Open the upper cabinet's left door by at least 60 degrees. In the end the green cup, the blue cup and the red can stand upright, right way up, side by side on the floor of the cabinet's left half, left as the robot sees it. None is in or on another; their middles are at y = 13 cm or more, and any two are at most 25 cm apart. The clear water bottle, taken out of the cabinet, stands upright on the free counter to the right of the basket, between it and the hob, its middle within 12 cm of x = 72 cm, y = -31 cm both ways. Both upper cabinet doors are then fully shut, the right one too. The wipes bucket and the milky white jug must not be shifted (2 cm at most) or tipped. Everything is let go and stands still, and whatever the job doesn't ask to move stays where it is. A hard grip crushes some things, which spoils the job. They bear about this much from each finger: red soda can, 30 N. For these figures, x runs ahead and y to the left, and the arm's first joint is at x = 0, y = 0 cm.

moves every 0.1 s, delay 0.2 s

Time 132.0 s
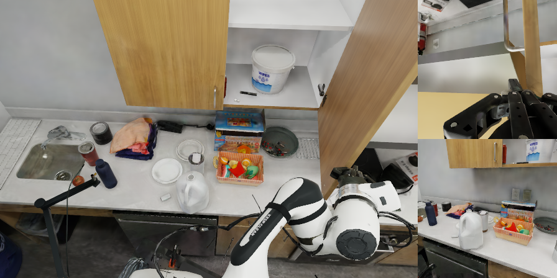C550 R605671364543544579412499548000e479673256

R426502527502494499500
R428503530502494498500
R432503534502495498500
R436504536501495499500
R440504540501495499500
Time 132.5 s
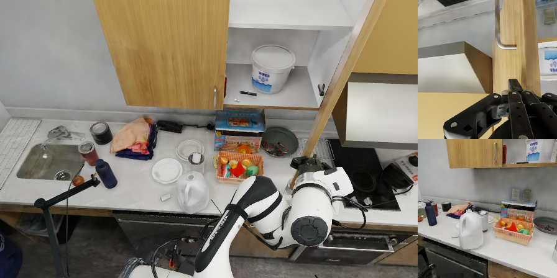C550 R577670375535543583408499539000e469676249

R444503543501495499500
R450502548501495499500
R453501553502495499500
R459500560502495500500
R464500567502495500500
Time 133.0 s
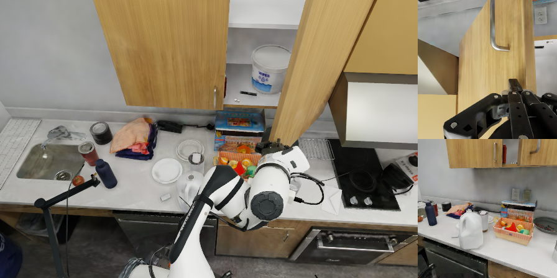C550 R553671392528544585405501531000e466676250

R470500573502495501500
R475499577502494501500
R479496580502494501500
R482493581502494501500
R484492582502495501500
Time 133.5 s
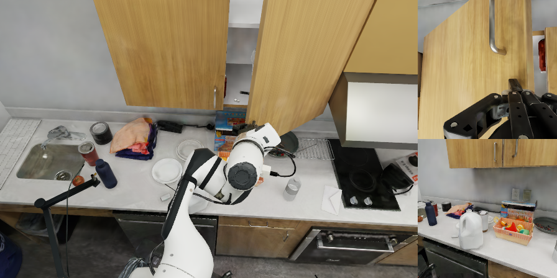C550 R537673415520544588403501522000e470671259

R487492584502495500500
R492492582502495500500
R496492581502495499500
R500491576502495498500
R501490571502496498500
